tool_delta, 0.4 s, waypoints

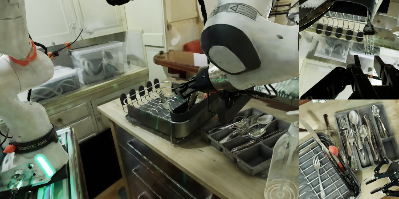R 73 239 562, -48 46 75, -76 21 -61, 30. Camera 504, -5 43 90, 99 11 0

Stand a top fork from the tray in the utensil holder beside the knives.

R501499499500499500501
